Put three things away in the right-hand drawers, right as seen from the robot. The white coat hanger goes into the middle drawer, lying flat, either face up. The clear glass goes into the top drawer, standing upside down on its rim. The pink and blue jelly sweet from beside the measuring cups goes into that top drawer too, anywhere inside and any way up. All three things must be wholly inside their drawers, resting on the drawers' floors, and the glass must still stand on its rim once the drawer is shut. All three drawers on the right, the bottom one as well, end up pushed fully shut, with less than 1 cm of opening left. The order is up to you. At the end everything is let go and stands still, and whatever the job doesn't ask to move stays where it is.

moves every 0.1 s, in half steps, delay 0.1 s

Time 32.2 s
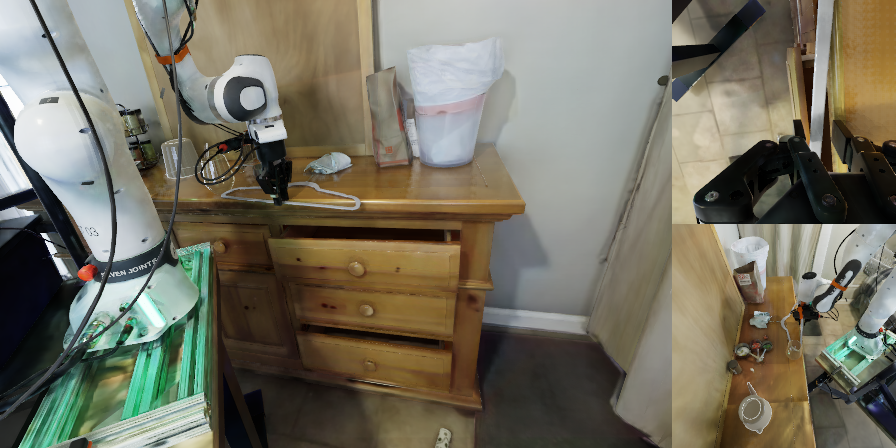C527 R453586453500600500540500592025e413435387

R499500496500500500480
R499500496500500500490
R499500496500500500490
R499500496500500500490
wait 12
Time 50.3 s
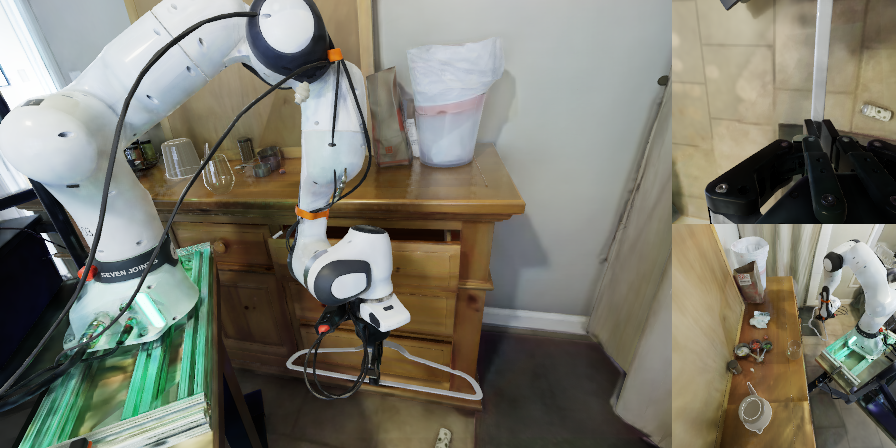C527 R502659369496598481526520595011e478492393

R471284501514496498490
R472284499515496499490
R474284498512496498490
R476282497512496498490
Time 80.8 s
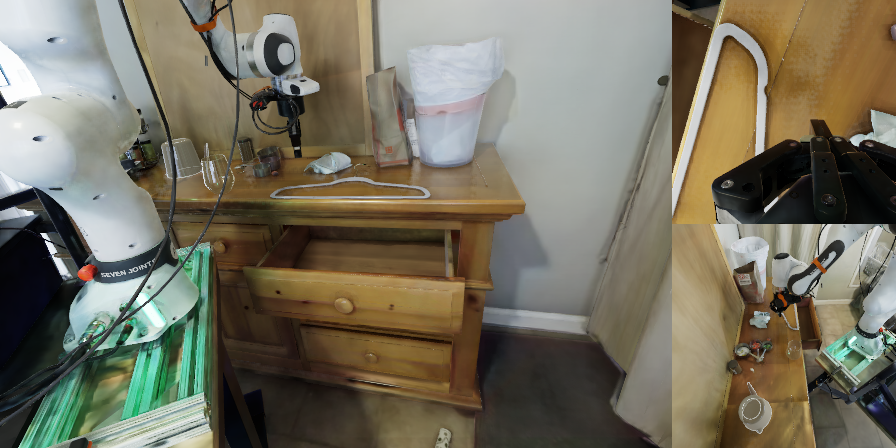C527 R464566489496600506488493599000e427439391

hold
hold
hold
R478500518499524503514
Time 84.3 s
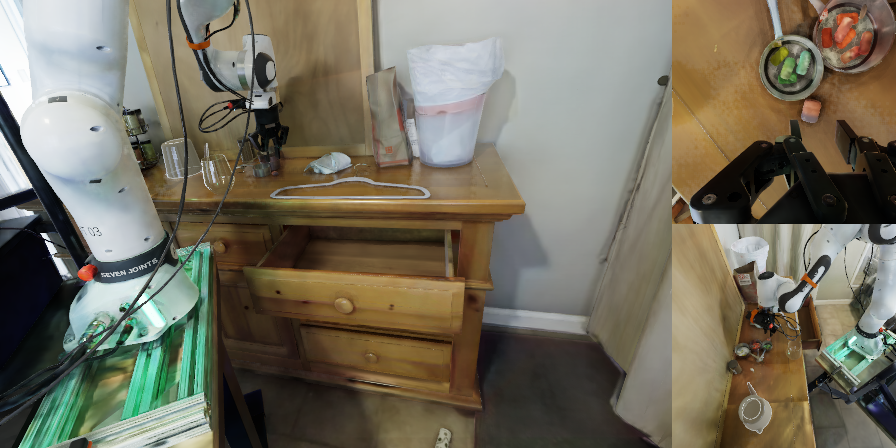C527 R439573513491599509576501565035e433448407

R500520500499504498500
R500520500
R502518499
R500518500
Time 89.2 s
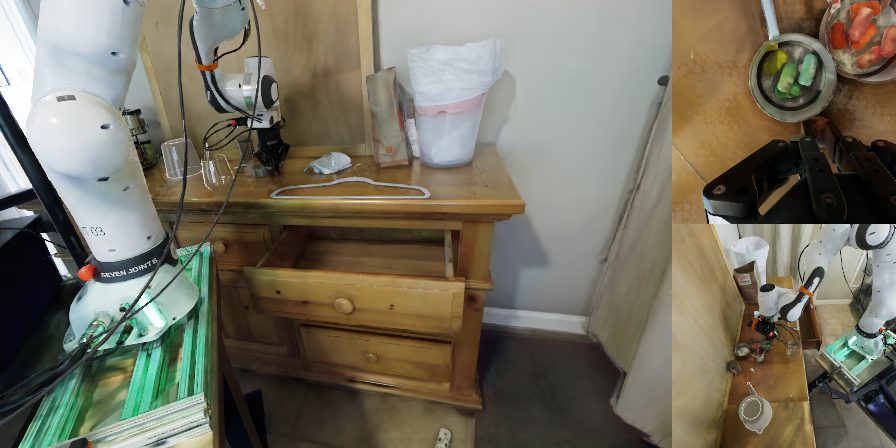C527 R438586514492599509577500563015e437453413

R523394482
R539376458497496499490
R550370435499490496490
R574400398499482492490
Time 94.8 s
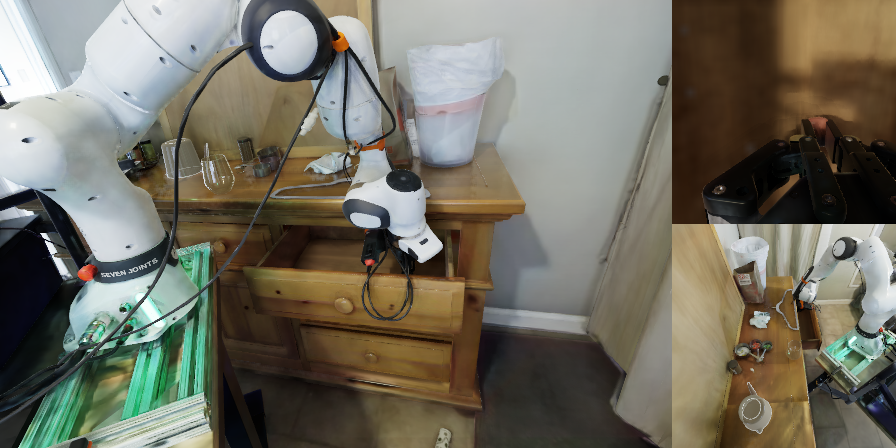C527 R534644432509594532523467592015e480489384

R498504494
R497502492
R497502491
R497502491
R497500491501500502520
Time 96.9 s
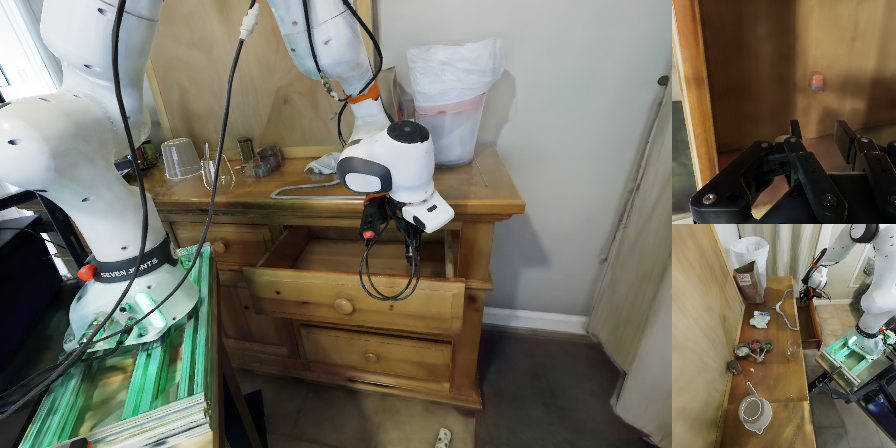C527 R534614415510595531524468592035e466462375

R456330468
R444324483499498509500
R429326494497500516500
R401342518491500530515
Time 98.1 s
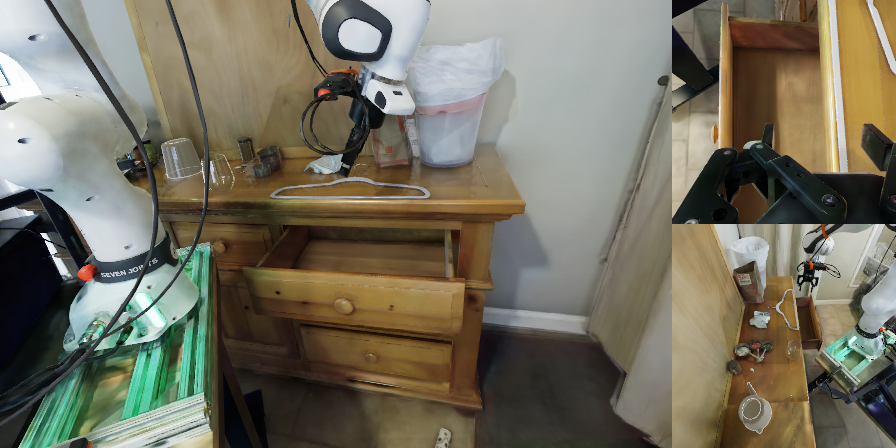C527 R496559433458588524529488595081e429438379

R354450594497502560500
R352464599503504560500
R348476603505504559500
R344484602507506559500
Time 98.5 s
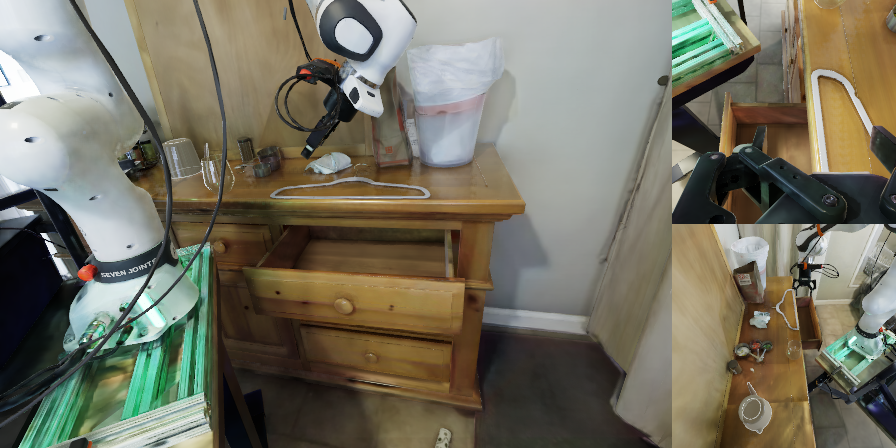C527 R474552447435572524530495595088e430438382

R342490601509506558500
R337492600509506558500
R334494597509506558500
R333496593509504558500
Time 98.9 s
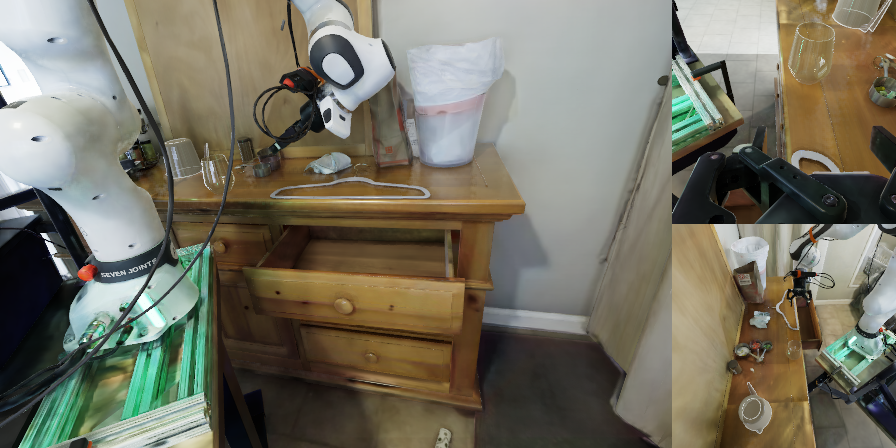C527 R452551463418549530532496595088e436441385

R332498591511504559500
R339508574512502557500
R345518561514500554500
R379522542509500539500
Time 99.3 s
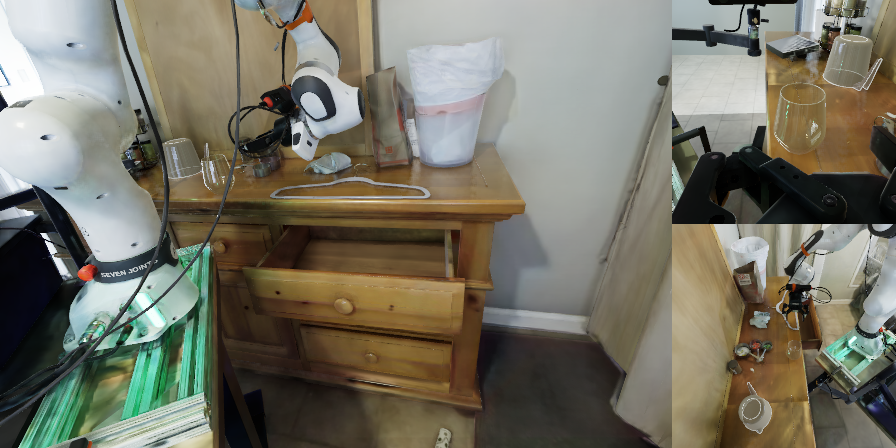C527 R428551477409523534534498594088e443446391

R407522531504502524500
R445514518500502513500
R469502508
R484496503
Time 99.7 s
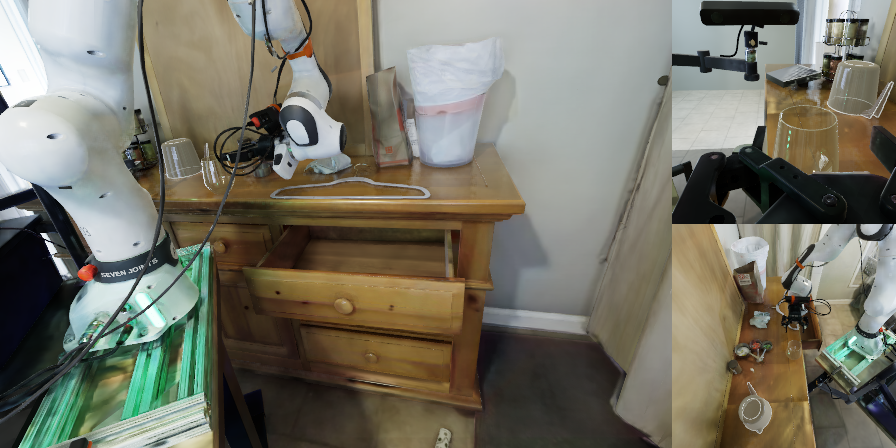C527 R415555482406508534534499594088e450452395

R490494501
R489494499
R489494499
R489496499
R492496496
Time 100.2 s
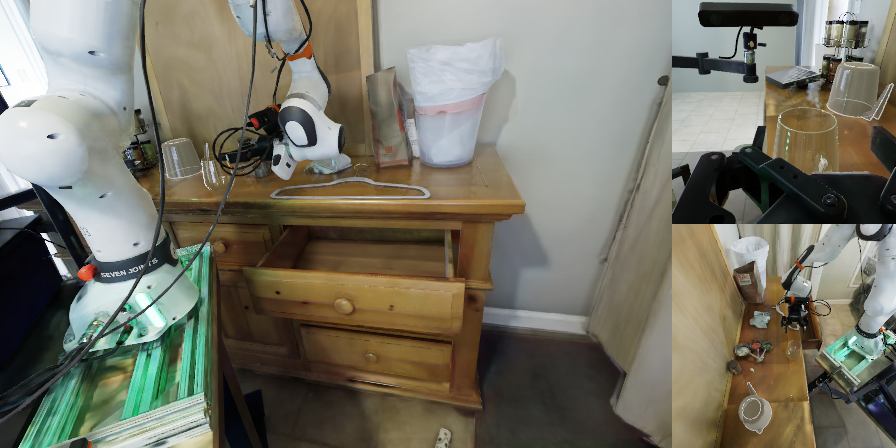C527 R414555483406508534534499594088e450452395

R496496495
R500496494
R503496495
R501498497
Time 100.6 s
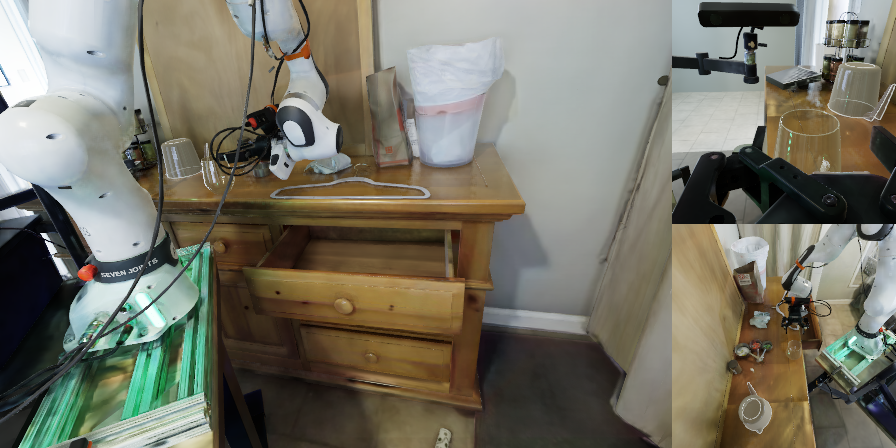C527 R413555482406508534535500594088e450452395

hold
hold
hold
hold
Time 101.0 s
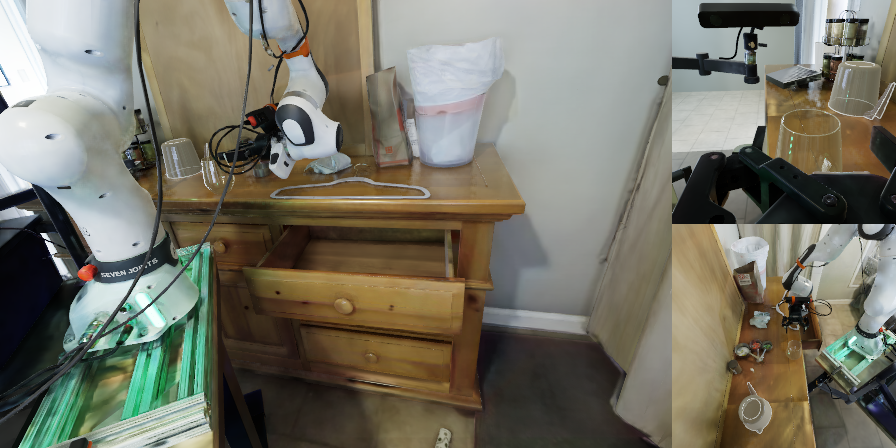C527 R413554482407509535535500594088e449451395

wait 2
R482510510
R466518518
R451526523
R443532525
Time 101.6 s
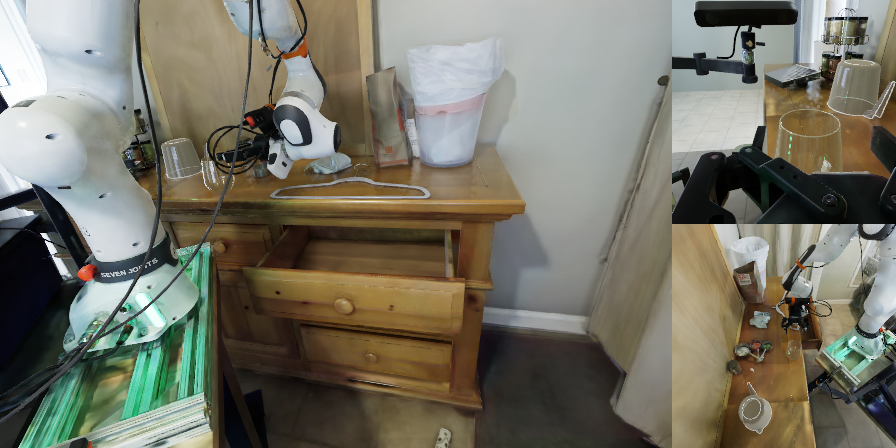C527 R412555483407509535535501593088e449451395

R449534523
R456534521
R462534519507500502500
R466532518507500502500
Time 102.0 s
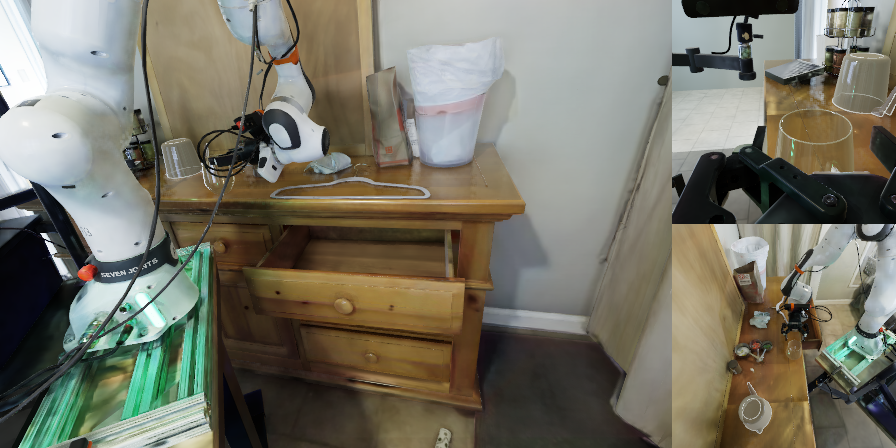C527 R404559486407511534535503594088e449452398

R466532518507500502500
R464532518507498502500
R464532518507498502500
R462534519507498502500
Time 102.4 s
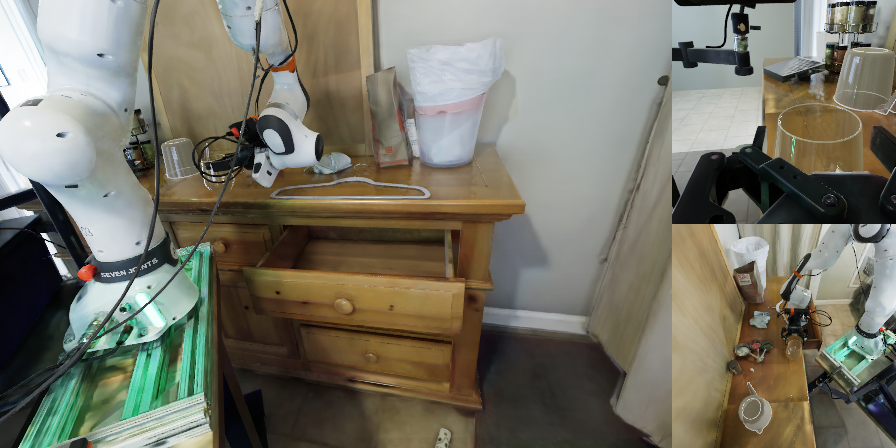C527 R400563487407511535535503594088e450455400

R473526515507500502500
R483518512509500501500
R492512509509500501500
R496508508509500501500
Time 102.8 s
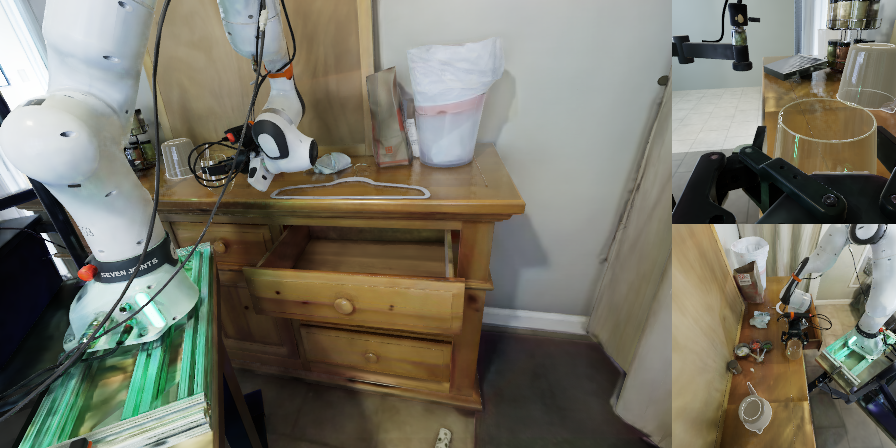C527 R396565488407510535535503594088e451456402

R496508508507500502500
R496508508507498502500
R496508508
R499506509
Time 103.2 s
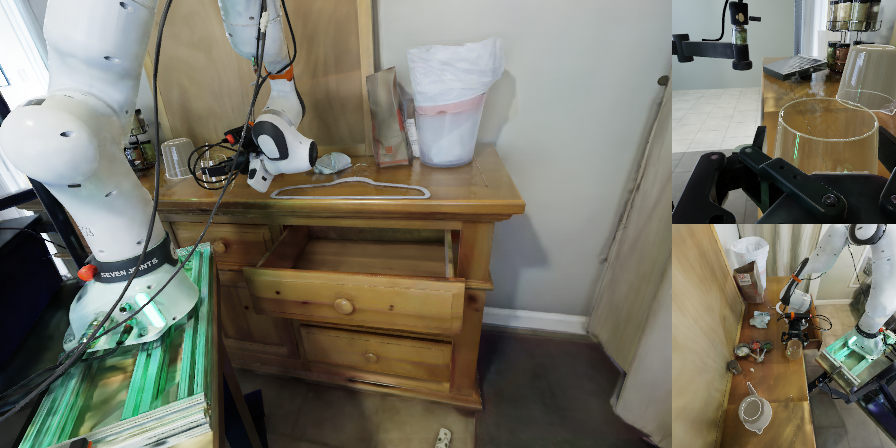C527 R396566489407510535535501594088e452457403

R500504506
R503504503
R504502499
R503500497
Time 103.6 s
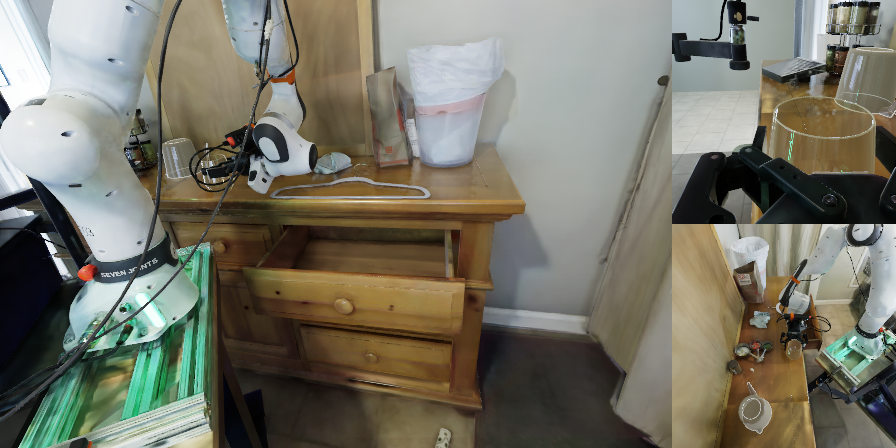C527 R395566490407508535535500594088e453459404

R501500496
R501498496
R501498496
R501498496
R501498496
R501498496
R501498496
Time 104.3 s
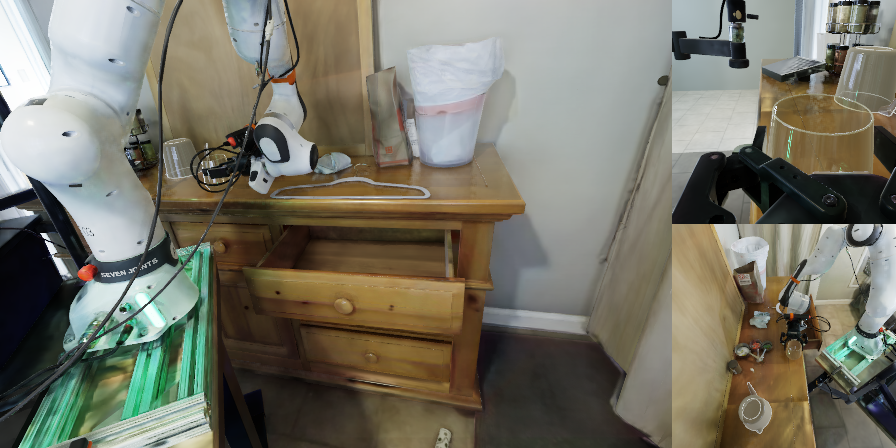C527 R396567490407508535535500594088e453459404

R499496496
R499496498
R499496498
R499496498
R499496498
R499496498
R499496498500500500460
R499498498498500501460
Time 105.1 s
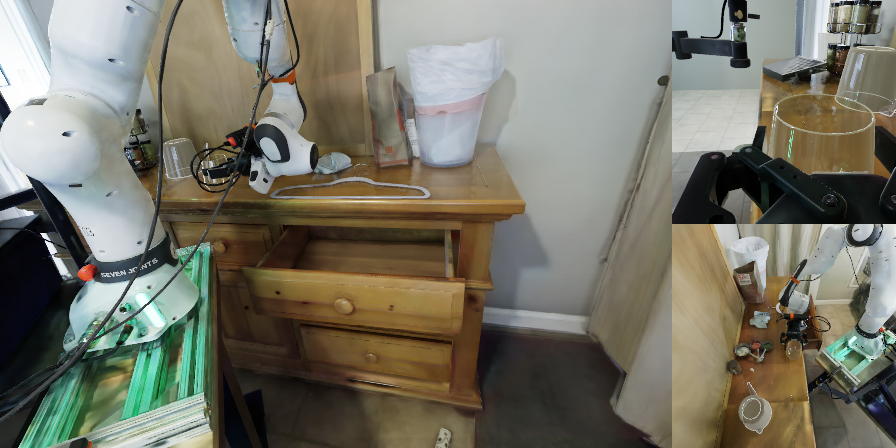C527 R396566490406508534534500594086e453459404

R499498498498500501460
R499500498498500501460
R499500498498500501460
R499500498500500500460
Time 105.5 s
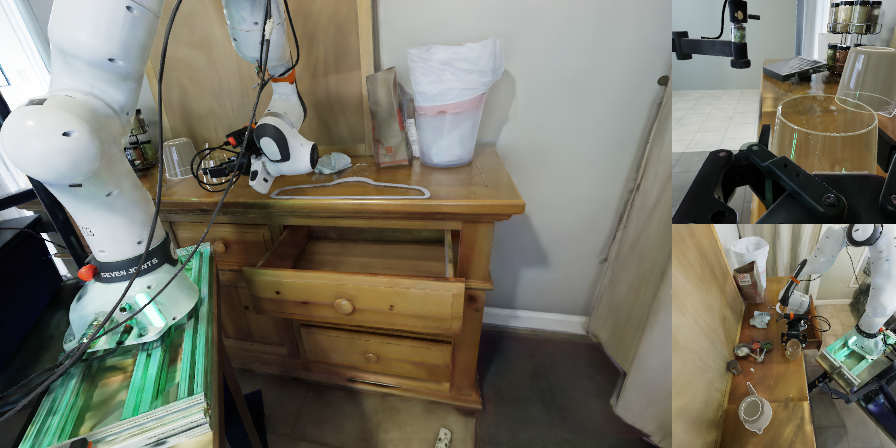C527 R396566490406508534534500594081e453459404

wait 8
R500476500
R500454500
R502420499506504498490
R505392503511508494490
R535390493525516486490
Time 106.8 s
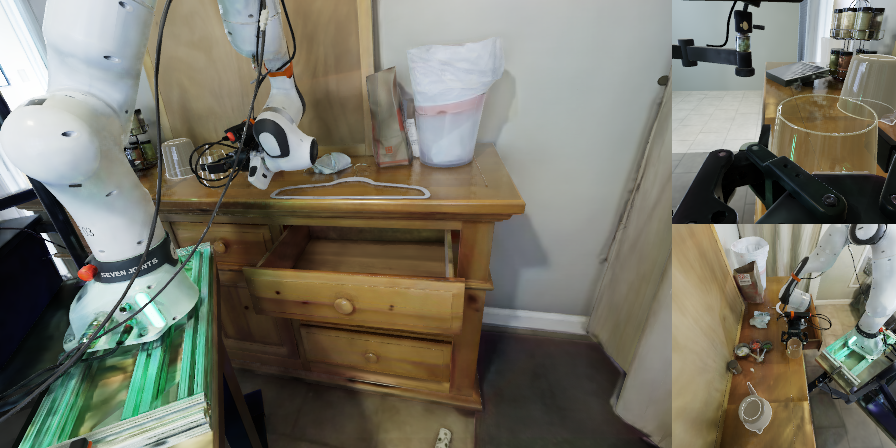C527 R395561489406508533533498594081e449455402

R567400480537522477490
R614428462556530465490
R648450449570538458490
R668466442581542452490
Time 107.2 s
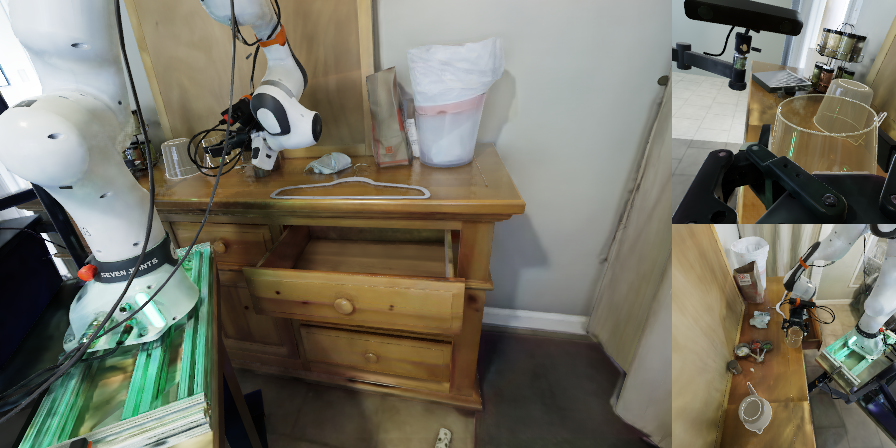C527 R406548486410512542539477589081e438444393

R677472442585542451490
R676476446584540447490
R676476453583540445490
R676480459579538440490
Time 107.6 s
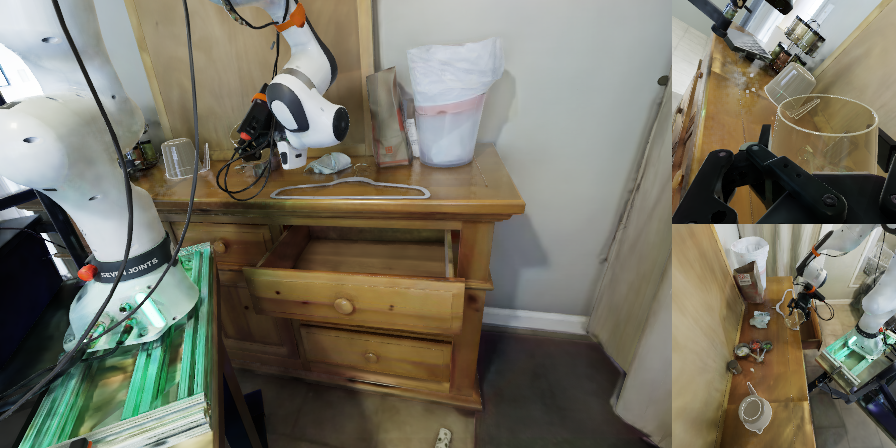C527 R432545476423513562541435564081e433440384

R680482464576536437490
R684484469570536431490
R691486473567536428490
R694492476562538425490
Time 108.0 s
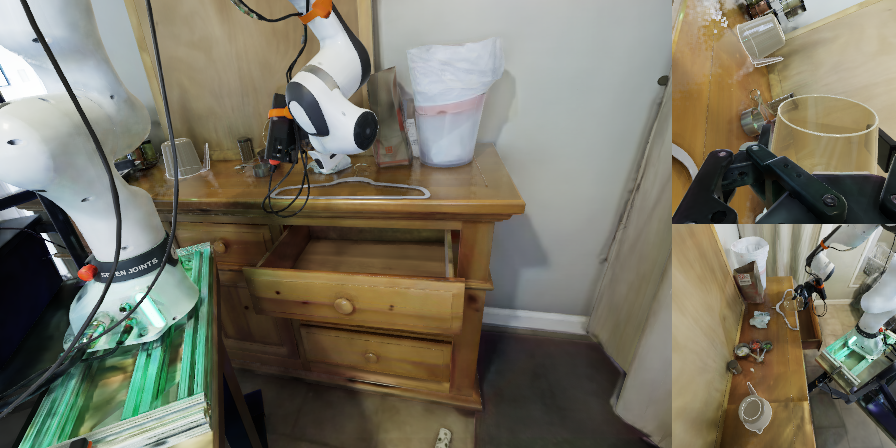C527 R457543468439512578522408531081e435440379

R699498477559538424490
R701506478556538421490
R705514477553538419490
R709524475548540417490
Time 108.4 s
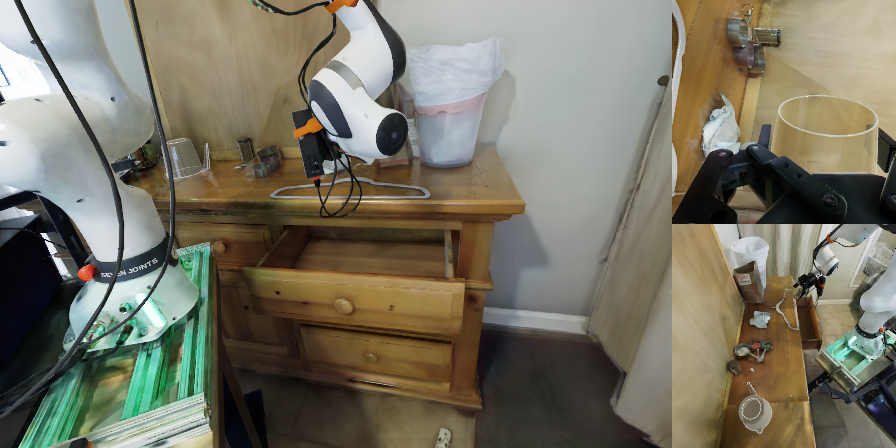C527 R483541462458509590487401504081e440442374

R711532475544540416490
R711540475537540414490
R711546475531540414490
R711554475524540412490
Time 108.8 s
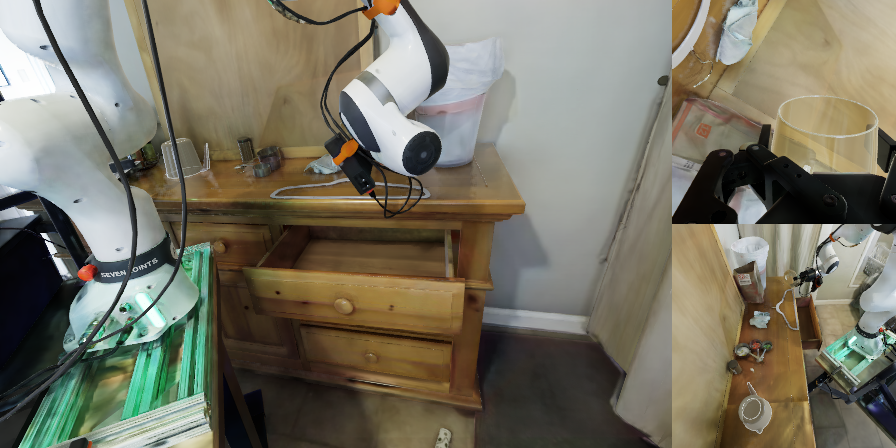C527 R510543456478505597447416492081e450448369

R710560473519542412490
R710564473515542411490
R711568470510544410490
R711570468510544410490
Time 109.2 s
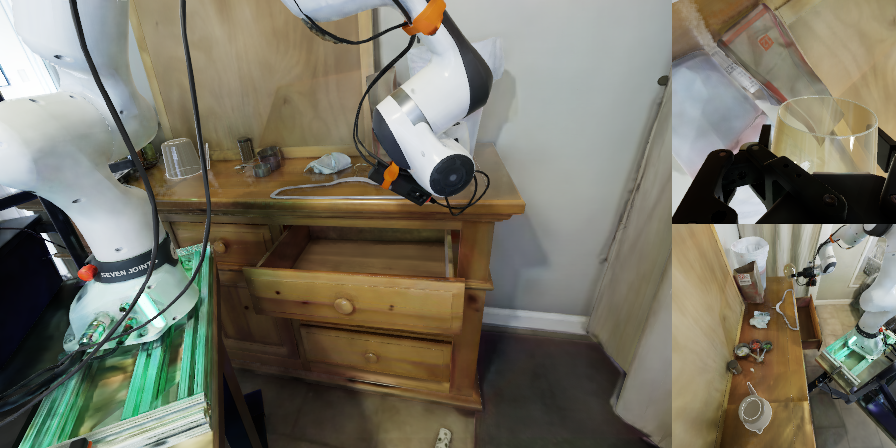C527 R537548451498502600415447500081e460457366

R710572467509546411490
R686586470508540424490
R659598473508536434490
R615614483506526456490
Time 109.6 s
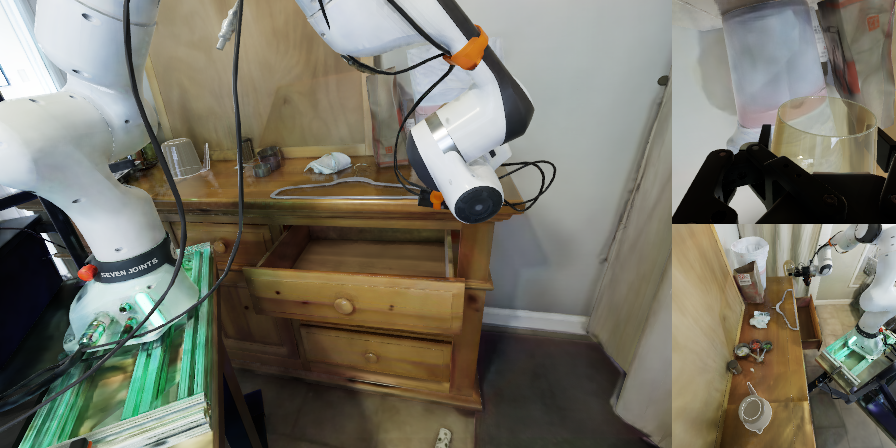C527 R562554446516496599402485515081e470469363

R577624491504518473490
R551614496504512486490
R538598500503510491490
R530578501502508493490
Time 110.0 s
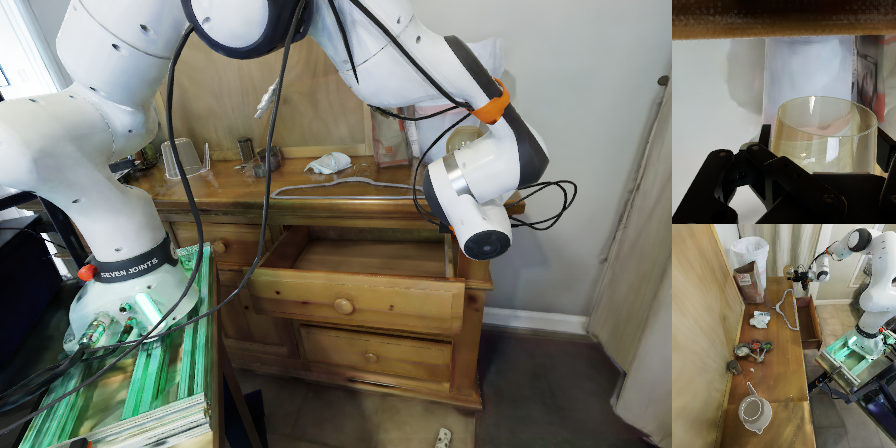C527 R570568444522492597402497522081e478483362

R526564502500506494490
R521554501501506496490
R520550502501506496490
R517546501501504496490
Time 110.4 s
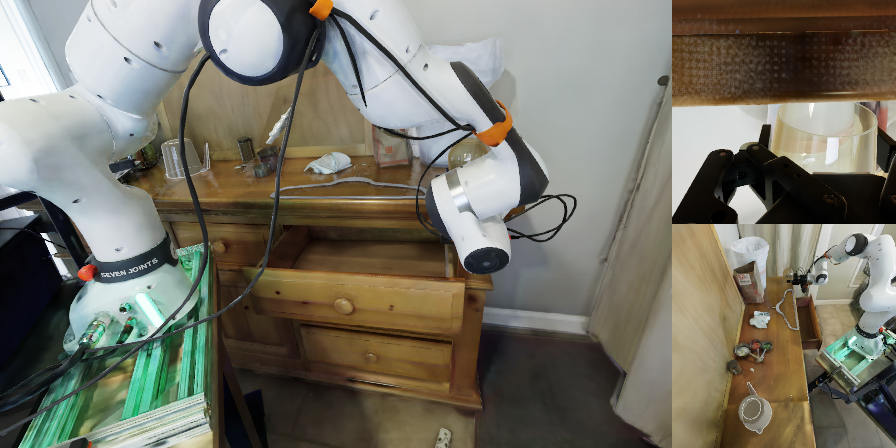C527 R572574445523492597403498522081e480489362

R515546499501504496490
R515544499501504496490
R513544500501504496490
R510540499501504496490
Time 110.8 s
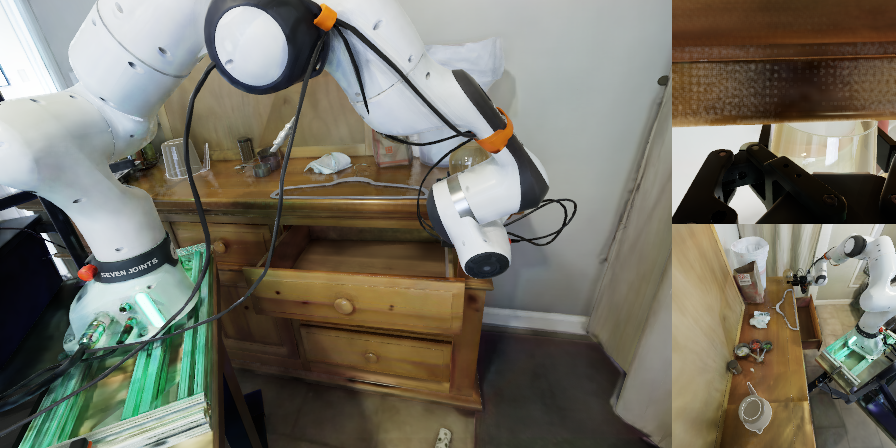C527 R573576445523492597403497523080e481491362

R510536499500504494490
R508532499500504494490
R508530499501504496490
R508530499
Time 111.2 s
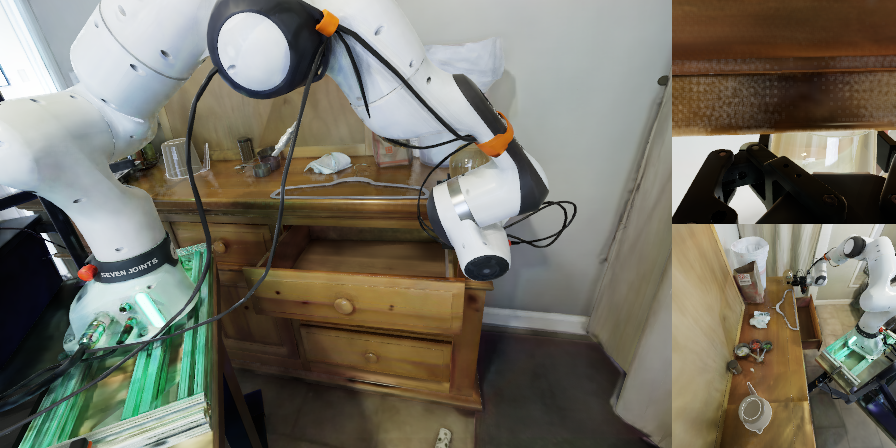C527 R573577445523492597403498523080e481492362

R508530499
R508528499
R508520499
R508514499
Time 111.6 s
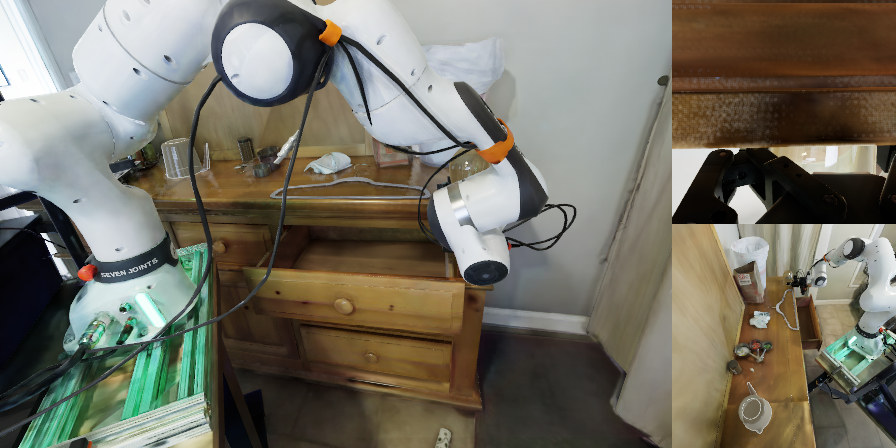C527 R573579445523491597403500523081e482494362

R504514499
R502514499
R500514500
R499514498
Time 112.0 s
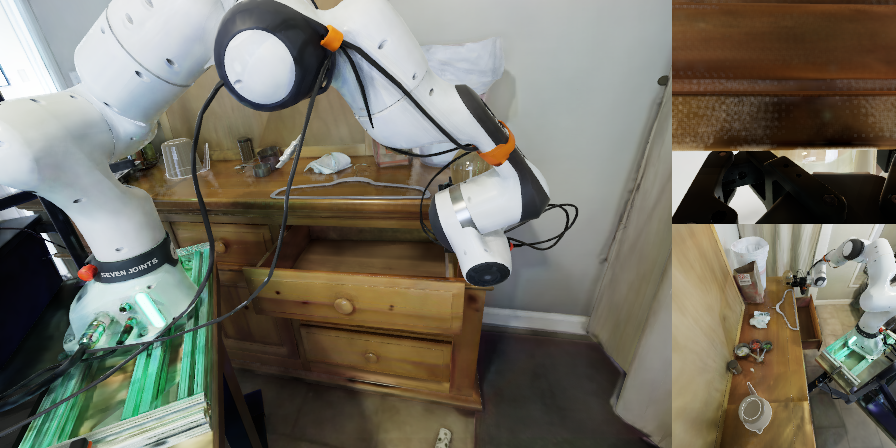C527 R574579445523490597403500523080e482495362

R499508498497502503514
R499502498497502503507
R499502496497502503507
hold
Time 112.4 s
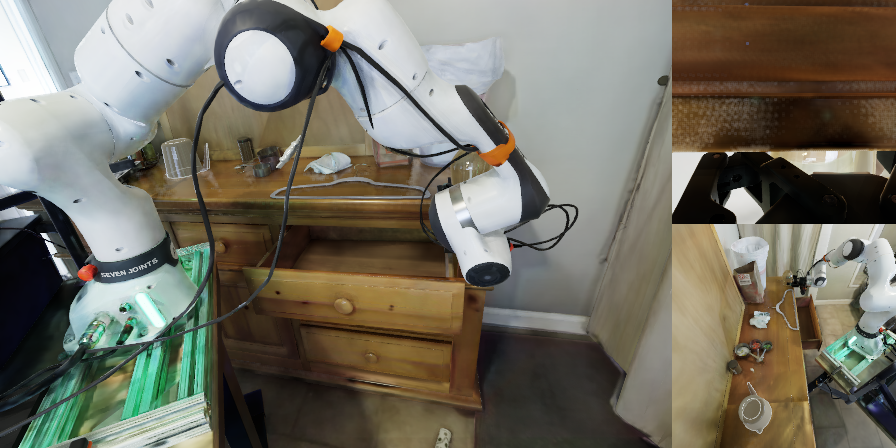C527 R574580445523490597403500524087e482495362

R493498471491502503500
R486498446483502506500
R481490428469502508500
R471480419458500512500
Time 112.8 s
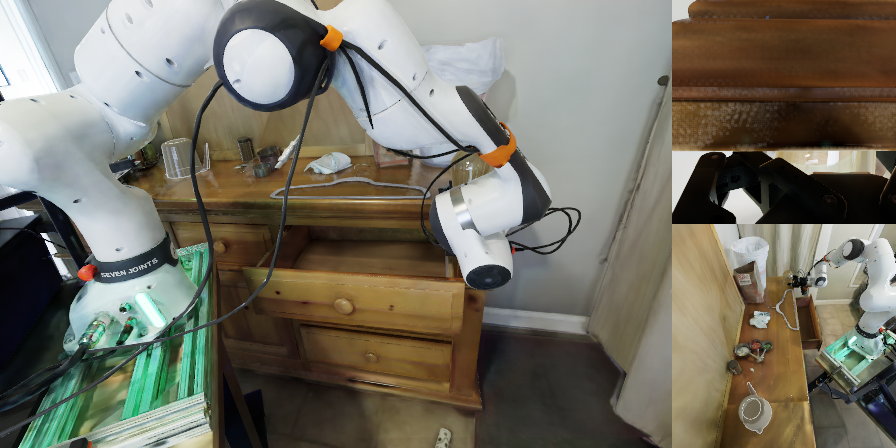C527 R575581442525493597403501525088e481493362

R464454430439498520500
R459430440426498524500
R457412453415498528500
R453402461406500529500
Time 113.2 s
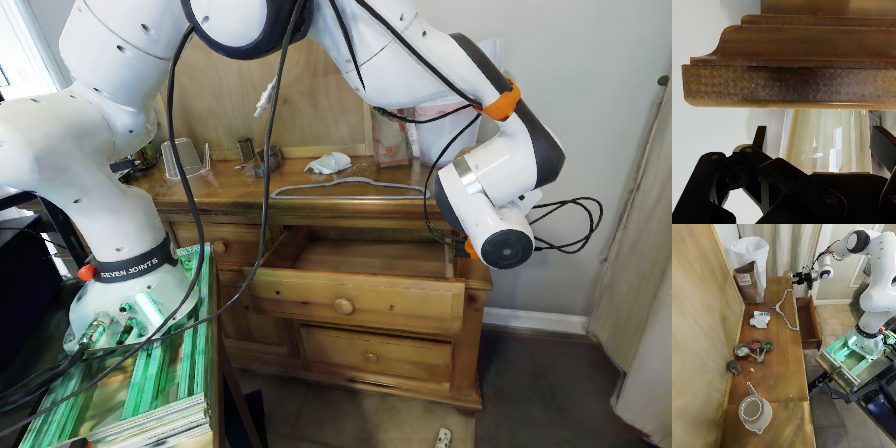C527 R575580432524520595403502525088e476480363

R453404471404502527500
R453410478404504527500
R460422492406506527500
R470434504407508524500
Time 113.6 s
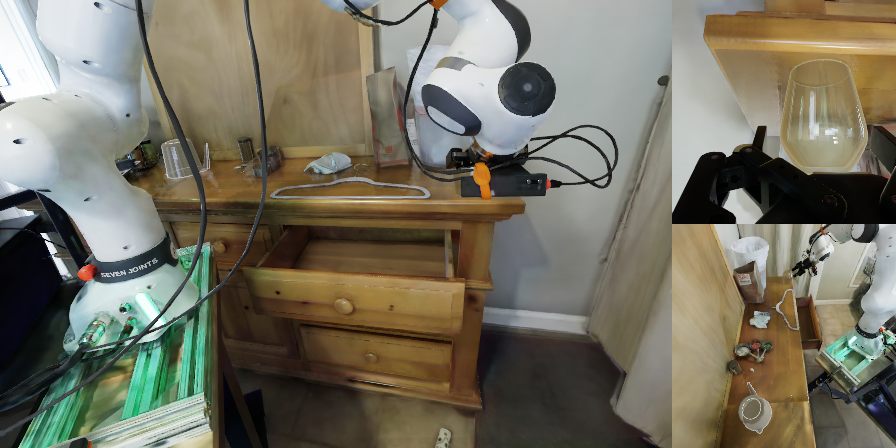C527 R574567430517564575402501521088e464461375

R483444520408510522500
R498446532409510519500
R510456537419510516500
R517466532429510515500
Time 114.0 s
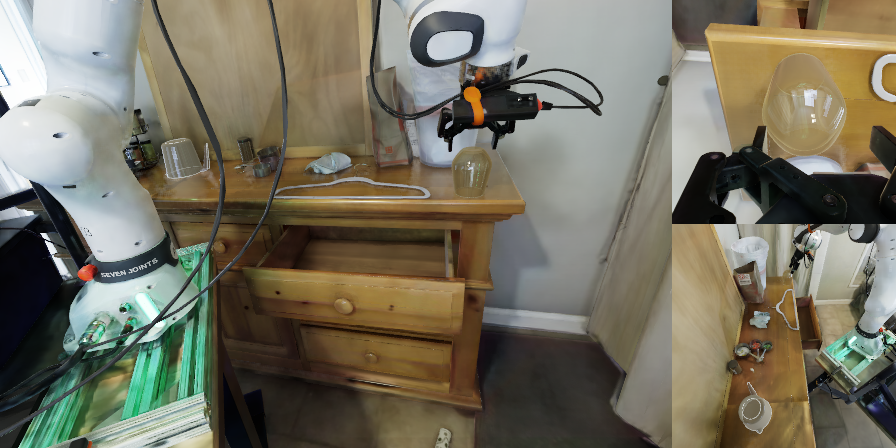C527 R570558436507593537402500520088e457455388

R523500511453510511500
R527528493473512507500
R524532477484510503500
R518522471491510503500
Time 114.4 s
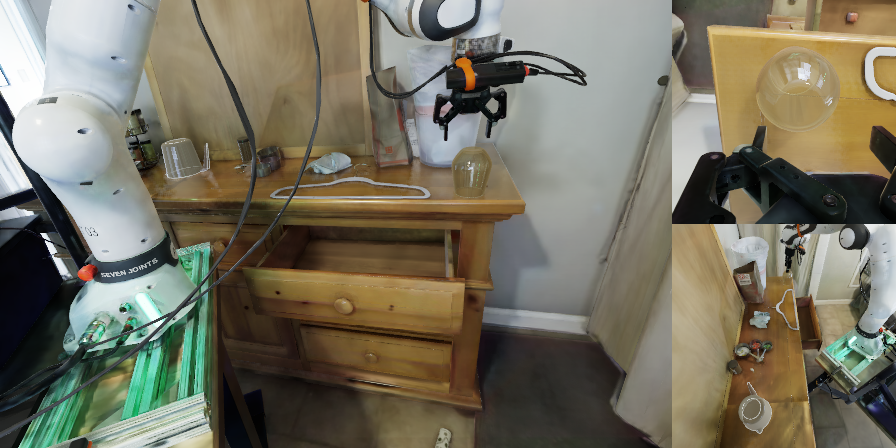C527 R571558443503599516402500521088e458460397

R511502475494508502500
R506488481496508501500
R503484482496508501500
R501486483496508501500
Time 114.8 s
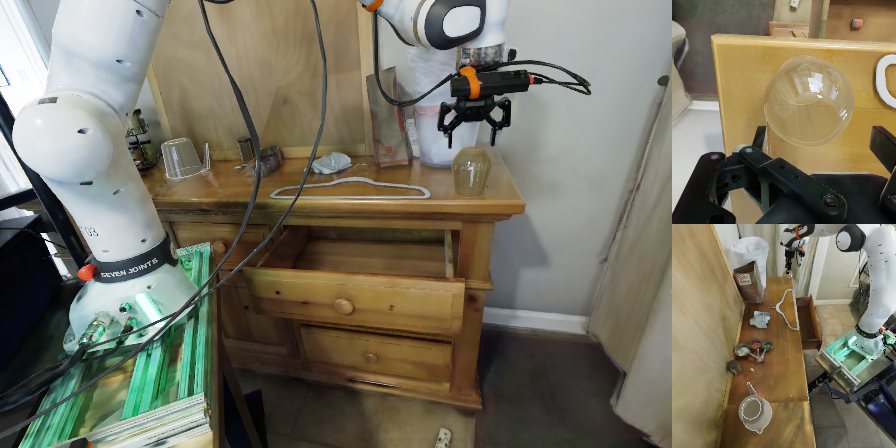C527 R573561441503599513402500522088e460462398

R499490485496506501500
R496492489
R496496493
R495496497
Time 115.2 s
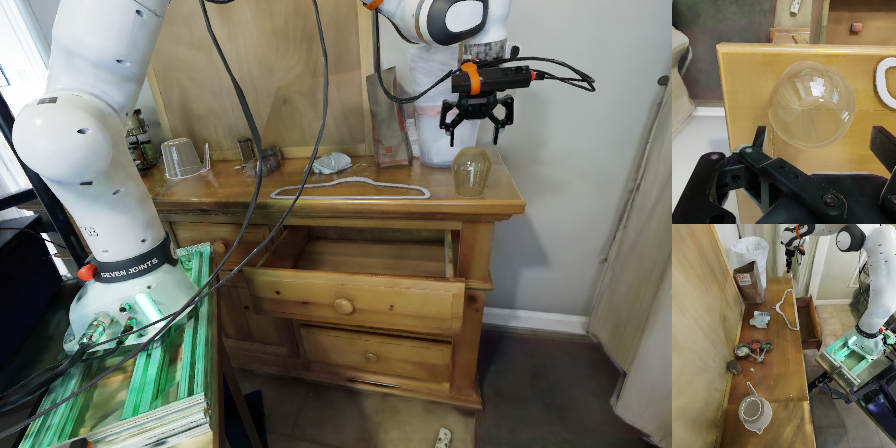C527 R573560440503599511403500525088e460462397

R494496500
R494496500
R494498502
R494500502
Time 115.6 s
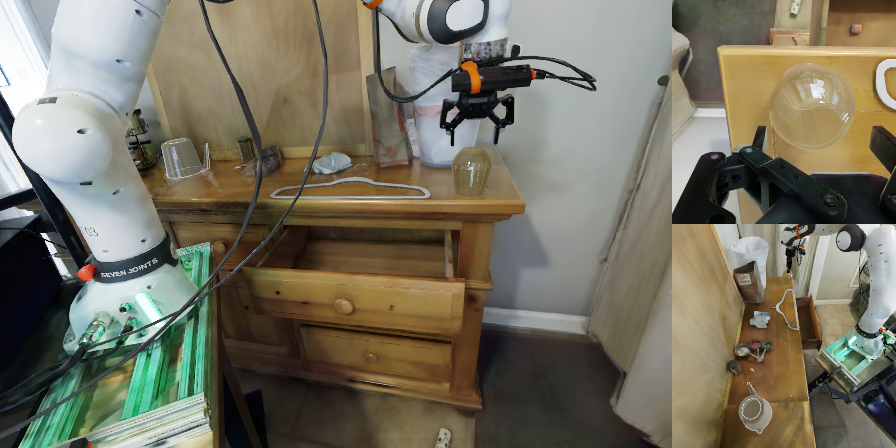C527 R573559439503599511403500525088e460462397

R494502502
R496502499
R496502499
hold
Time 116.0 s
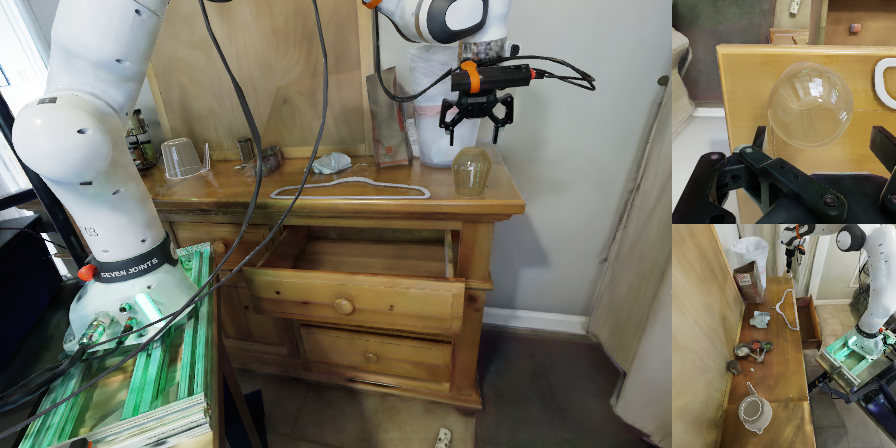C527 R573559440502599511403500525088e460462397

hold
hold
hold
hold
